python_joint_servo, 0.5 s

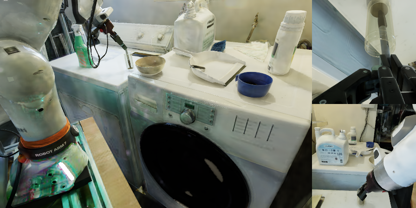R joints 15 34 53 -103 -67 111 106, 435 507 55, 51 -18 -84, 20 98 -9, 10. Camera 87 -485 347, 38 74 -56, 86 -50 -7
arm.servo_j([0.254, 0.589, 0.925, -1.804, -1.171, 1.931, 1.851])
arm.gripper.move(0.010)

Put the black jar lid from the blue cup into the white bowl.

arm.servo_j([0.261, 0.565, 0.907, -1.824, -1.166, 1.951, 1.856])
arm.gripper.move(0.031)
